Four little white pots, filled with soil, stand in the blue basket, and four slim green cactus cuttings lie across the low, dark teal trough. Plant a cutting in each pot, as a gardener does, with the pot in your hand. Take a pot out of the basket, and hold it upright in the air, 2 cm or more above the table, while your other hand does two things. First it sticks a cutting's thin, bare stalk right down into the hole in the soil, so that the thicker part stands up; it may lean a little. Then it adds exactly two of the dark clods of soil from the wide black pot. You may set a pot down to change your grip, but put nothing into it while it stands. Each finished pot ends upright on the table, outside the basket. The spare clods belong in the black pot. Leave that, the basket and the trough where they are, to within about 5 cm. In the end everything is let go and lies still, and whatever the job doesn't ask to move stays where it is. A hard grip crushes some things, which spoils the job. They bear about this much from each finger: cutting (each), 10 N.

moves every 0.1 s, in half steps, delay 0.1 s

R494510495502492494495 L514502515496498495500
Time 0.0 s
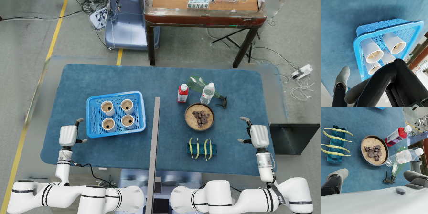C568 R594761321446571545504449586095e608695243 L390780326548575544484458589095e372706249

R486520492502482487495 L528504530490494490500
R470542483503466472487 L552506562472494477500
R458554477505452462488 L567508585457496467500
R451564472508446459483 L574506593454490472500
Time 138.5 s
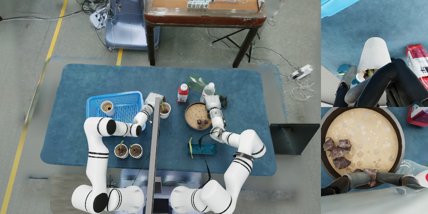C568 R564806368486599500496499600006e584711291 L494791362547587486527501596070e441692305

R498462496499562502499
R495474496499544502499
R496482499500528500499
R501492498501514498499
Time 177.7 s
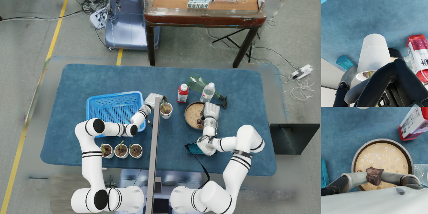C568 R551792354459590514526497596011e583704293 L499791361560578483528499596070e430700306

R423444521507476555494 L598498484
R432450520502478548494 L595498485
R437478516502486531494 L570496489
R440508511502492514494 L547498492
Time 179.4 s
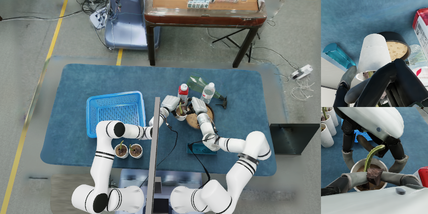C568 R527785360424565509511499599017e589708288 L520791358561578483528499596070e448701305

R498500499500500500505
hold
hold
hold
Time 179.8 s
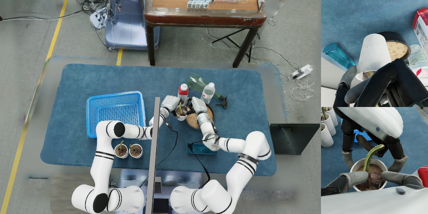C568 R527785360424565509511499599024e590707287 L520791358561578483528499596070e449701305

R518492498 L485502507499496504490
R538484495 L470502511497490508490
R586474500500500500516 L458506514498474520490
R615468504500500500516 L455510514498460530490
R635476514502502497530 L450508501511476505490
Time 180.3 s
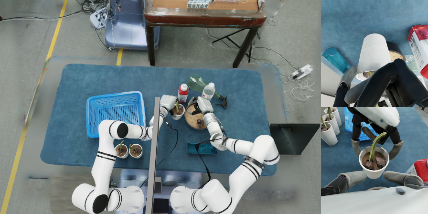C568 R537781359423564508510500599032e595703281 L514792360553584489516503599070e451699304

R624484516501500498525 L438508490525498479490
R591492511500498497521 L412520496525516479490
R561494507500500497512 L413518504516522477490
R525496503500500500507 L433544521494514495490
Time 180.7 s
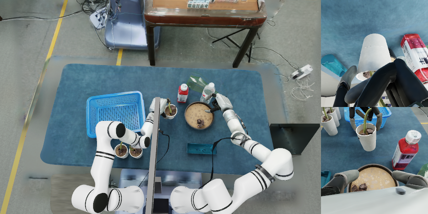C568 R559778361424564508511500599060e603700269 L502794359564577500514489598070e447704305

R512498501 L457572528475508514490
L487560518480504510490
L492548504493502503490
L497530493
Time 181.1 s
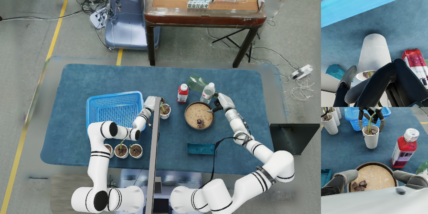C568 R561778362424564508511500599062e604701267 L495804364562578489519498598070e439708306

L495514496
hold
hold
L497502498
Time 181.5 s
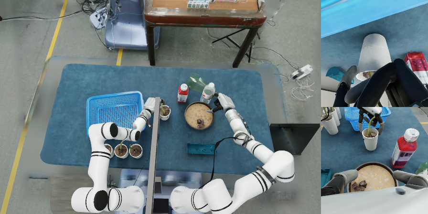C568 R561778362424564508511500599062e604701267 L495807364562578489520499598070e439711306

L497502498
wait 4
L500504500
L500508500
L500512500
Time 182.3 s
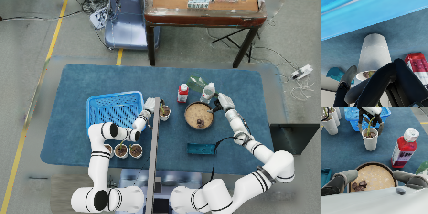C568 R561778362424564508511500599062e604701267 L495807363562578489520499598070e439711306

L500512500
L501514498
L501514498
L501512496
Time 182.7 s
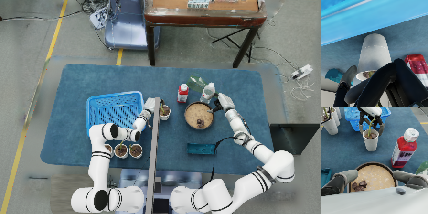C568 R561778362424564508511500599062e604701267 L495809364562578489519498598070e439713306

L500500500500500500490
L500500500
hold
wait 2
L501502498500500500527
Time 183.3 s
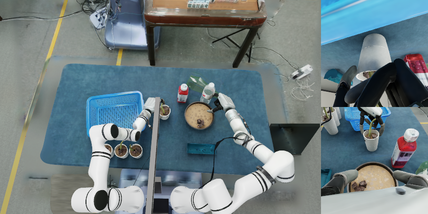C568 R561778362424564508511500599062e604701267 L495809365562578490519497598070e439714306

L501502498500500500527
L500502500500500500517
L501502498500500500505
hold
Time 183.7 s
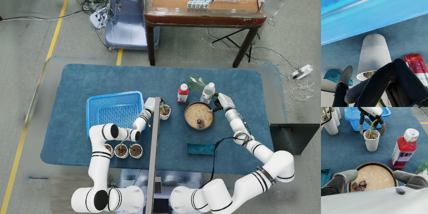C568 R561778362424564508511500599062e604701267 L495809365562578490519497598086e439714306

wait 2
L494484501
L489468502
L476430510
L466404510
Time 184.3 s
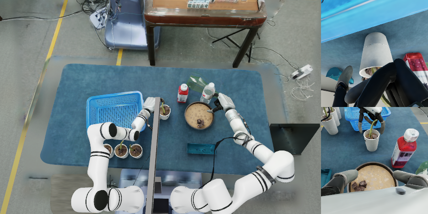C568 R561778362424564508511500599062e604701267 L493805364562578489520498598086e437709306

L449390515
L441392514
L437406512
L437418512
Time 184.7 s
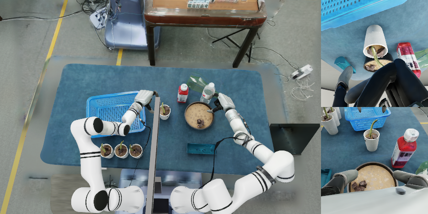C568 R561778362424564508511500599062e604701267 L483784366562577490519497598086e428691305

L454446506
L471466506
L488488499
L496494499
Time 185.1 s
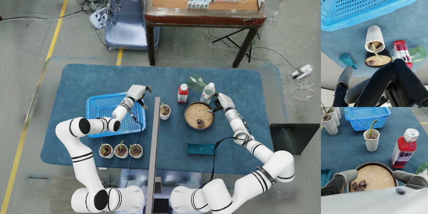C568 R561778362424564508511500599062e604701267 L476774368562578490519497598086e421682301

hold
hold
hold
hold
